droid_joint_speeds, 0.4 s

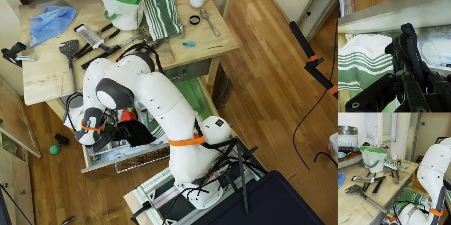R joints 16 49 15 -114 -32 113 76, 346 140 -229, -40 -59 -70, 19 70 -69, 18. Camera -179 247 1040, 37 -25 -89, -55 -83 0

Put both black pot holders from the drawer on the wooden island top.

[0.00, 0.00, -0.01, 0.00, 0.01, 0.02, -0.01, 1.00]
